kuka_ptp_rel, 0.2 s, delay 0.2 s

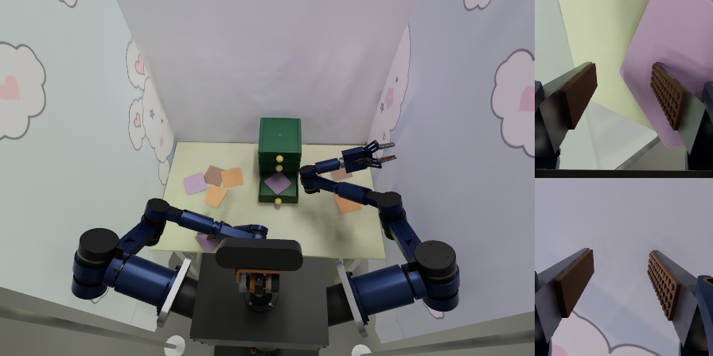R joints 157 -90 38 6 -134 0, 526 -457 342, 12 -95 27, -45 -30 -84, 46. L joints 31 98 -75 -54 120 -87, 286 277 33, 17 75 -64, -13 -62 -77, 45. Camera -187 -29 1282, 52 3 -85, 4 -100 -1

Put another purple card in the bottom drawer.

R: GRIP(45.1)
L: PTP_REL {A1 -0.08, A2 -0.64, A3 -0.68, A4 -1.22, A5 0.04, A6 -1.40}
L: GRIP(45.3)
